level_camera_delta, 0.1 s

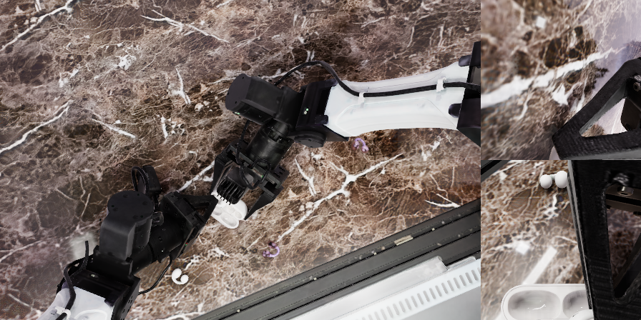R -17 737 72, -52 49 -70, -80 1 60, 68. L -54 725 64, 63 62 47, 38 -77 51, 12. Camera 753, 0 98 19, 100 0 0

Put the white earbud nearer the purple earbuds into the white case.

R500500500500500500496 L489493479496501501499
